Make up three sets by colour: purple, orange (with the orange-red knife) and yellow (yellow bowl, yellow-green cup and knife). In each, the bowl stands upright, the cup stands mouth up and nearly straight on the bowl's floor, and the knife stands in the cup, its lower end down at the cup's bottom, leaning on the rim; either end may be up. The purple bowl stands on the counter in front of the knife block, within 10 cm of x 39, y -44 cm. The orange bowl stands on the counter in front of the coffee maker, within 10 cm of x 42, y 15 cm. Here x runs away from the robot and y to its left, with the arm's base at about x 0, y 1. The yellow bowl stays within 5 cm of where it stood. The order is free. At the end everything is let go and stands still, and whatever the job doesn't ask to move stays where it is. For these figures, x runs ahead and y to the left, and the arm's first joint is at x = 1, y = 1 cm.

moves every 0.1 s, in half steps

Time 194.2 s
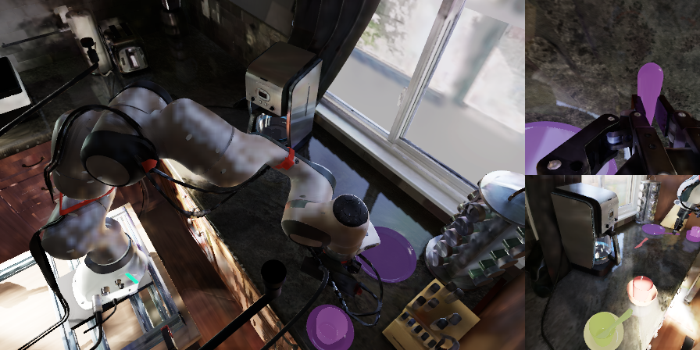C549 R551716347507599509414501551018e442596357

R483390420463494526490
R479380412460494527490
R478380407458496528490
R475388403456496528490
R474396401456496528490
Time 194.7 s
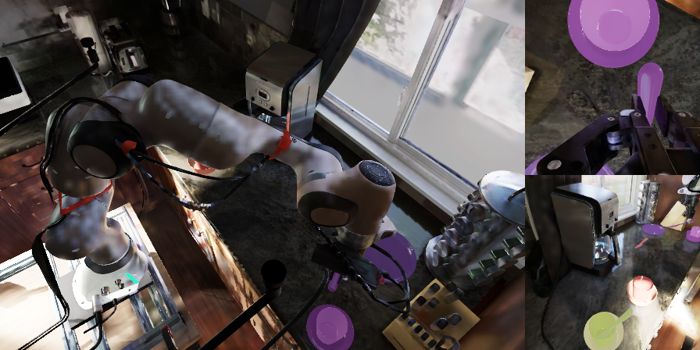C549 R546694329491598481411501546018e439593359

R473404397456496528490
R471408396456496528490
R472416400455496526490
R475424403457496526490
R477438413460496523490
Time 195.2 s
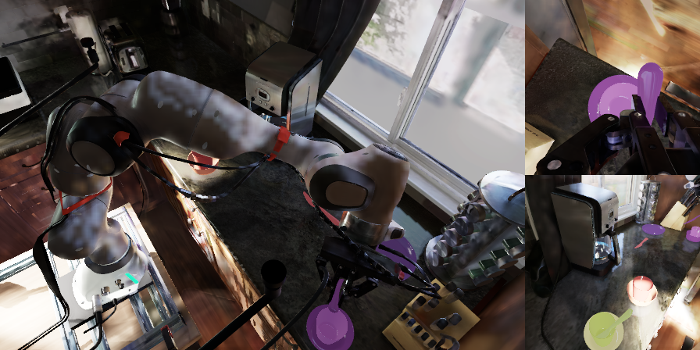C549 R540677309479585453409501542018e439593360

R479446419464498522490
R482460430468498521490
R486468438470498518490
R489484449473498517490
R489496459477500514490
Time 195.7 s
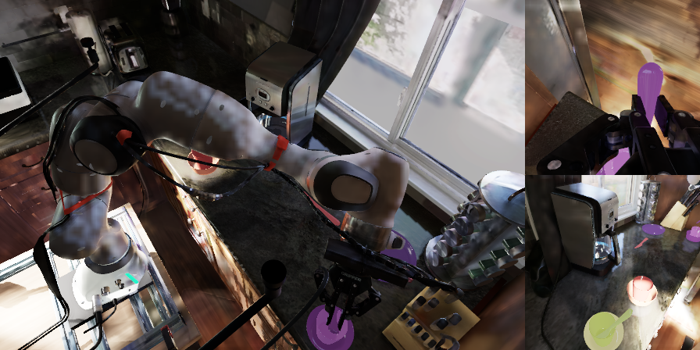C549 R537671296473572436408501539018e440594360

R492508469481502513490
R492516477484502510490
R493528487490502509490
R495536497493502506490
R497548505497502505490
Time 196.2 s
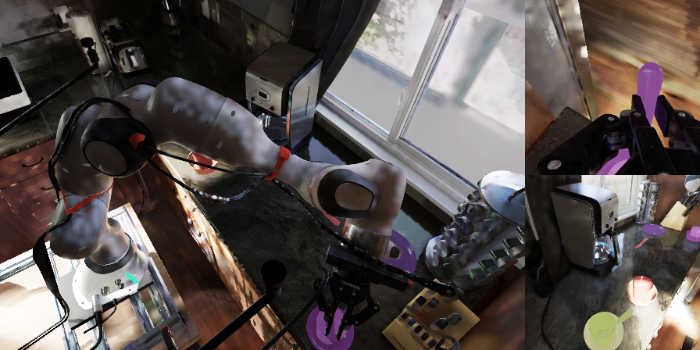C549 R536674292470565430408500539018e443596361

R500556508
R503566512
R505574513
R505574513
R505568513
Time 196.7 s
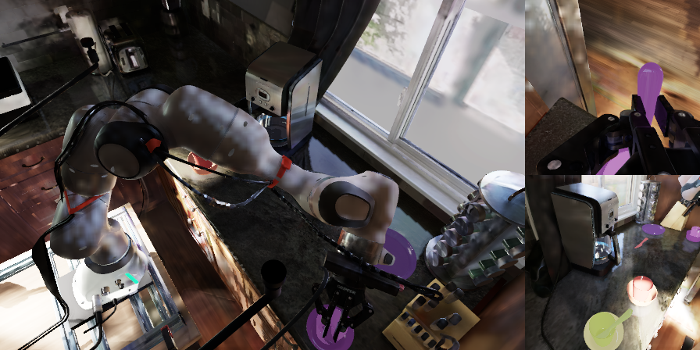C549 R536685294470564429408499539018e446599362

R505558513
R503548512
R503540512
R503536510
R500528508
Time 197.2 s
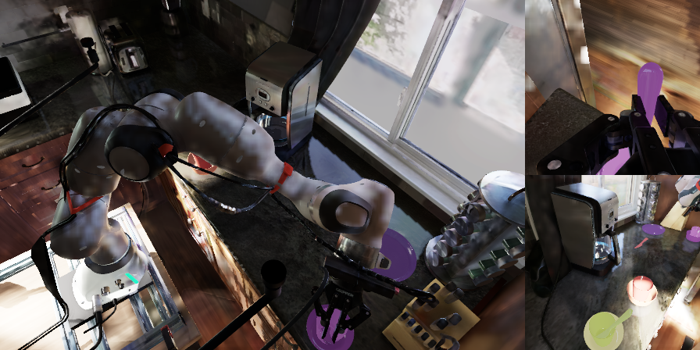C549 R537692295470563429408499538018e449602363

R500526508
R501526510
R501526510
R501528510
R500528508
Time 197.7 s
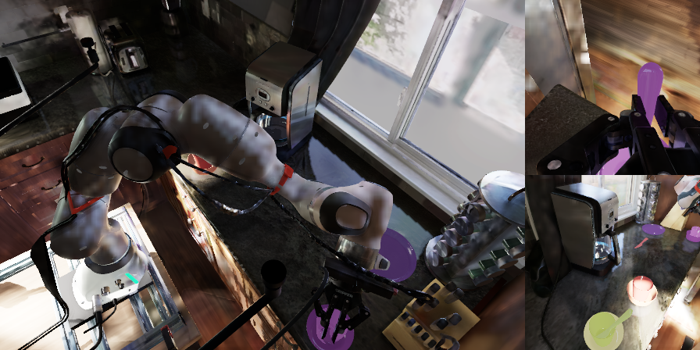C549 R537695296470563429408500538018e450603363

R500524508
R498518507
R498514507
R498512507
R498512507
R498512507
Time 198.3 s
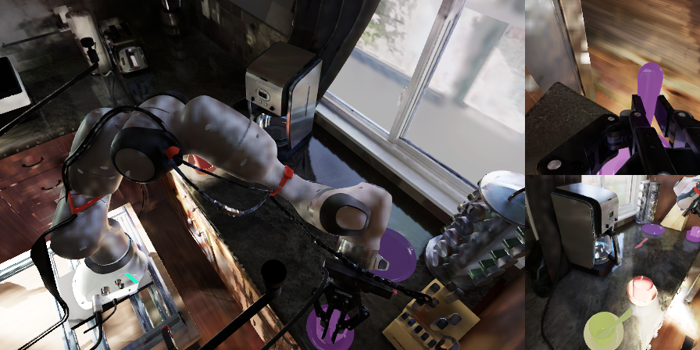C549 R538696296470563429408499538018e450603363

R497512505
R499508502
R500504500
hold
hold
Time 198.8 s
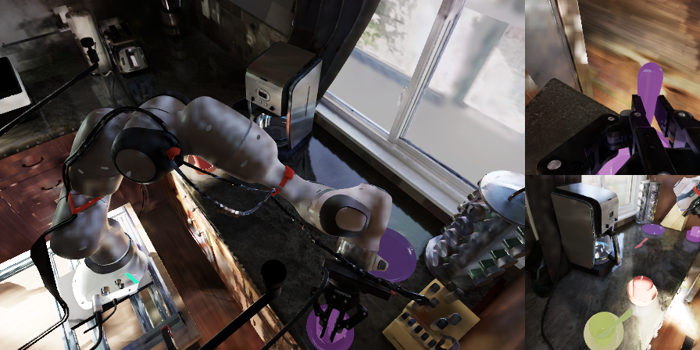C549 R537698297469564430408499539018e451603363

hold
hold
hold
R502498499
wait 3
R502498499500500500527
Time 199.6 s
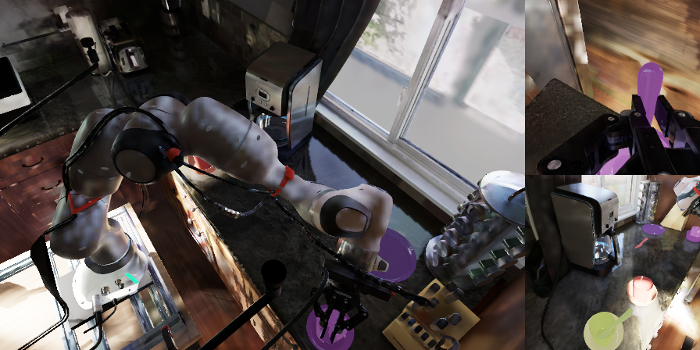C549 R537698297469565430408499539018e451603363

R501496502500500500527
R501498502500500500527
R501498502500500500518
R498498501498500501509
hold
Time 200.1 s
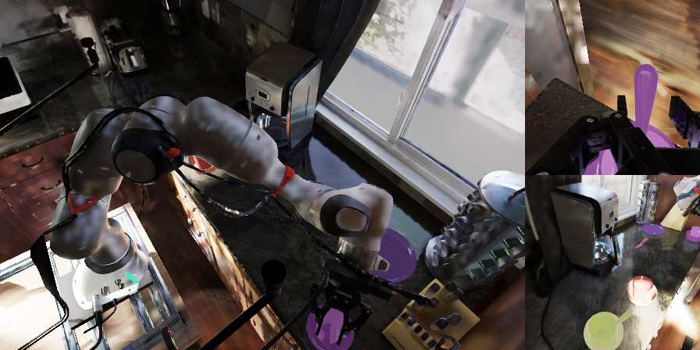C549 R538697297470565430408499539045e451603363

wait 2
R505474517
R513448534
R522416560501498502500
R529392581502498501500
R531410593512488499494
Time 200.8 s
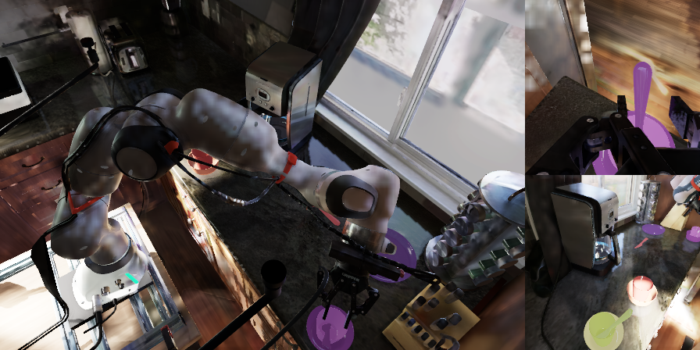C549 R542688305471565430408501539044e450602365

R532438597520480497494
R521468579520480499495
R518490576524476498500
R520504577528472497500
R517510566524474498500
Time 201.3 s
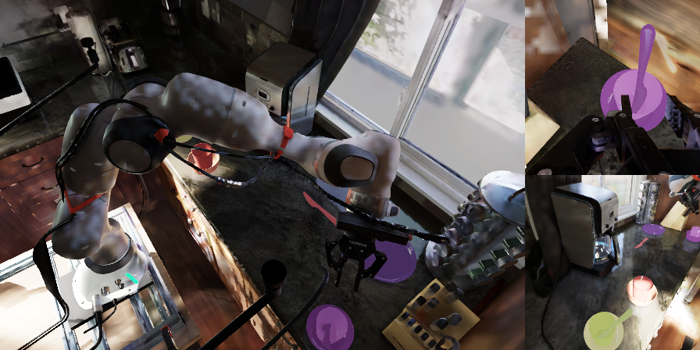C549 R549682321483575436404501527038e445599366

R514514571527470499500
R516518576531468498500
R508518564527472499500
R509518566529470499500
R510522572531468500500
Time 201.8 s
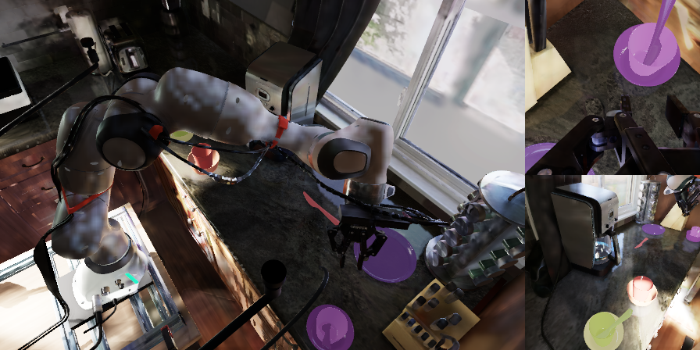C549 R555685335494585448401500511038e443597366

R507518558527472501500
R506520564528470503500
R508524570530468503500
R505522561526472504500
R505526565528470503500
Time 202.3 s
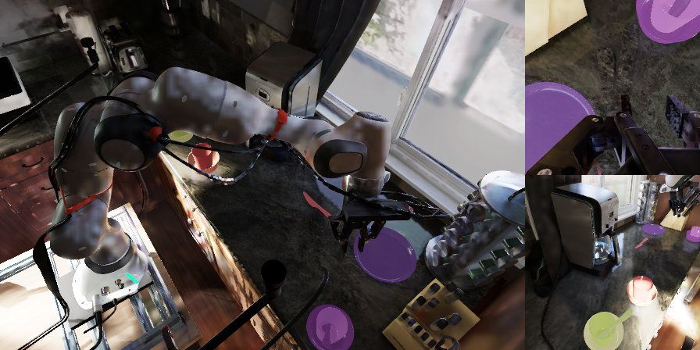C549 R559688348501593463400499495038e442596366

R506532571530468505500
R504530561526472504500
R502536564526470506500
R504542569529468507500
R504544561524472506500
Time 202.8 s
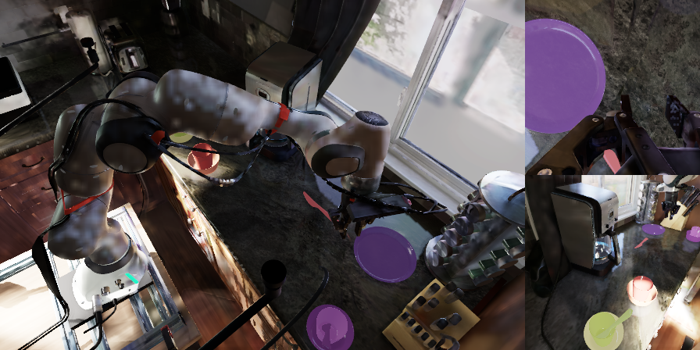C549 R560693361504598480402499478038e443596365

R502550564525472508500
R499558568525470508500
R499556566525470508500
R498556571525470510500
R494556574527468509500
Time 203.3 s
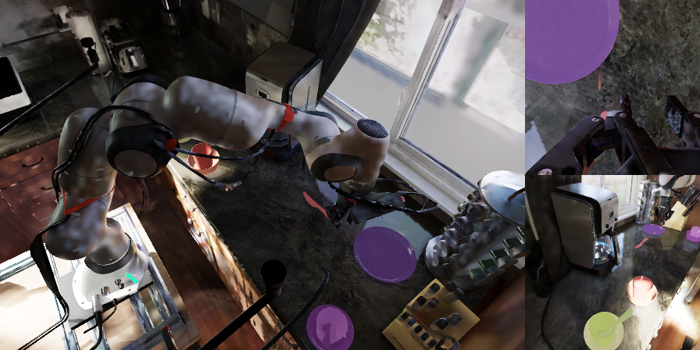C549 R559701375500600496407498463038e446599364

R497548569525472510500
R498546571525470510500
R498544573524470512500
R498540563521474511500
R496536557520476513500
